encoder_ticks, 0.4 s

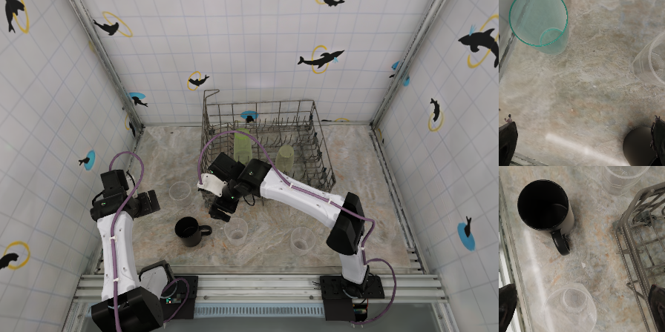R joints 61 112 110 -60 -9 -12, 215 126 212, 10 47 -87, 97 -26 -3, 96. L joints 21 56 54 -60 0 0, 214 391 186, 43 17 -89, 38 -93 1, 95. Camera -171 15 971, 57 2 -82, 0 -100 -2
2738,3326,3301,1368,1948,1914,96,2288,2686,2662,1360,2049,2050,95

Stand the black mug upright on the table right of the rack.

2800,3430,3341,1435,1944,1887,96,2424,2668,2594,1437,2030,2029,96
